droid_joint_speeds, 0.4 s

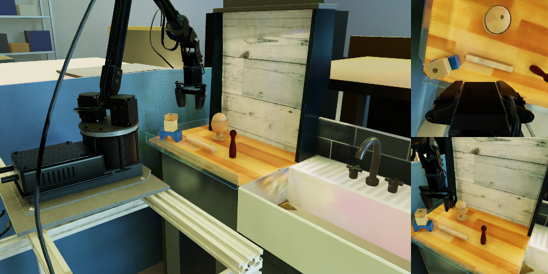R joints 33 24 7 1 59 13, 300 193 121, 0 -1 -100, 32 -95 1, 52. Camera -203 -542 324, 57 76 -32, 80 -60 0

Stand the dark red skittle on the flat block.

[-0.37, -0.09, 0.15, -0.01, -0.07, 0.10, 0.05]
